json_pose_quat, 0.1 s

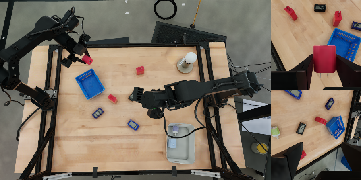R -19 -56 252, 20 52 -83, 8 84 54, 66. L 193 215 195, -25 -46 -85, -84 54 -4, 33. Camera -185 -17 996, 26 -1 -97, -2 -100 1
{"right": {"position": [-0.019, -0.056, 0.252], "rotation": [0.084, 0.065, 0.954, 0.279], "gripper": 0.066}, "left": {"position": [0.193, 0.215, 0.195], "rotation": [0.229, 0.459, -0.846, 0.145], "gripper": 0.033}}

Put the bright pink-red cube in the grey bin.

{"right": {"position": [0.002, -0.029, 0.273], "rotation": [0.097, 0.064, 0.939, 0.324]}, "left": {"position": [0.172, 0.195, 0.223], "rotation": [0.247, 0.526, -0.796, 0.171], "gripper": 0.000}}
